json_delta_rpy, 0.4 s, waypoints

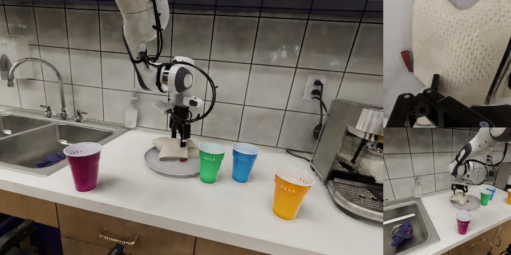R 712 -89 173, 0 0 -100, 75 66 0, 87. Camera -15 -265 476, 94 16 -29, 20 -98 9

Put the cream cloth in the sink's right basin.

{"arm": {"position": {"x": -2.3, "y": 1.0, "z": -0.2}, "rotation": {"roll": 0.1, "pitch": 0.1, "yaw": 0.0}, "grip": 0.50}}
